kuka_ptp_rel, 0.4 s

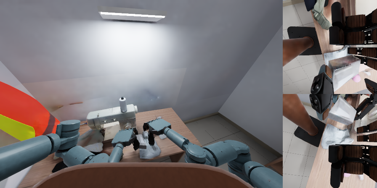R joints 145 -81 -6 114 -11 -79 -95, 336 -61 180, -38 5 -92, -92 -5 38, 104, tips -75 -56 119, -106 -173 113, -82 -186 109, -14 -82 61, 5 -92 52. L joints -141 -100 5 106 19 -110 80, 315 44 145, -30 -35 -89, 88 26 -40, 70, tips -68 68 110, -94 164 114, -59 151 113, -12 82 59, 8 92 53. Torso joints 136. Base. Camera 54 0 711, 84 0 -55, 0 -100 -1

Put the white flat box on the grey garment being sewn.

R: PTP_REL {A1 -0.92, A2 0.68, A3 1.55, A4 1.02, A5 -0.03, A6 -0.20, A7 -1.53}
R: GRIP(99.6)
R: SET_thumb({thumb_x 0.2, thumb_y -1.0, thumb_z -0.5})
R: SET_index({index_x 1.2, index_y 2.1, index_z 0.8})
R: SET_middle({middle_x 1.1, middle_y 2.0, middle_z 0.8})
L: GRIP(66.2)
